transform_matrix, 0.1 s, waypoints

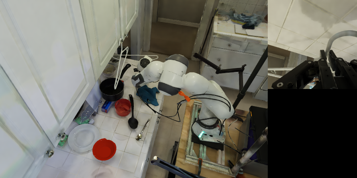R 557 -362 99, 24 -60 -77, 87 48 -10, 7. Camera 229 827 1214, 21 -64 -74, -95 -31 0
matrix: -0.431 0.870 0.240 0.557 0.641 0.482 -0.597 -0.362 -0.635 -0.103 -0.766 0.099; gripper: 0.007

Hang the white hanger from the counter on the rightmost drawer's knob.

matrix: -0.424 0.874 0.236 0.553 0.649 0.475 -0.594 -0.363 -0.632 -0.098 -0.769 0.099; gripper: 0.000
